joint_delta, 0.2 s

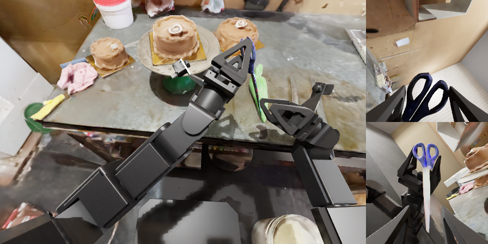R joints -2 20 5 -87 -118 55 67, 451 -163 202, 19 88 43, 79 13 -60, 43. L joints 15 -5 -46 110 89 3 14, 507 -81 294, 73 -53 44, -45 11 89, 61. Torso joints 20. Base. Camera 222 24 511, 49 2 -87, 4 -100 0

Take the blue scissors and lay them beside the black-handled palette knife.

R496499501502500500501502 L500500500500500500500488 B500500500
